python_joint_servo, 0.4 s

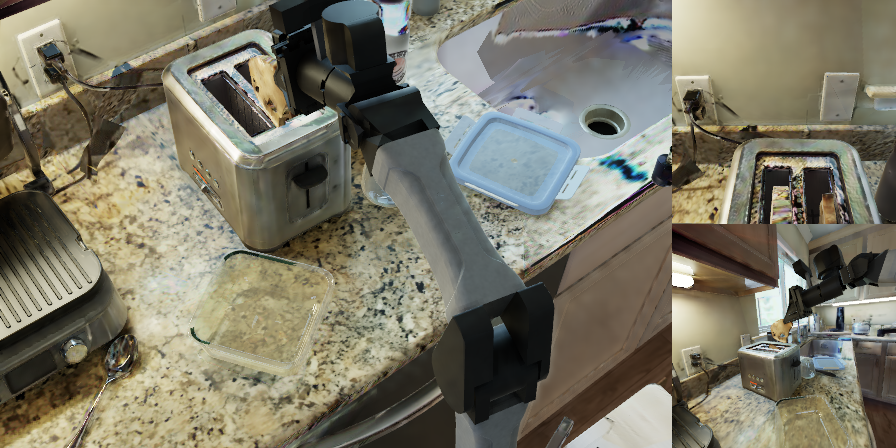R joints -13 101 114 -29 -11 -3, 508 -87 310, 96 -3 -27, -3 -100 1, 12. Camera -186 355 1025, 51 -38 -77, -60 -80 0
arm.servo_j([-0.229, 1.758, 1.986, -0.505, -0.192, -0.060])
arm.gripper.move(0.012)

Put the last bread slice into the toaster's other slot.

arm.servo_j([-0.196, 1.921, 2.093, -0.362, -0.166, -0.027])
arm.gripper.move(0.010)
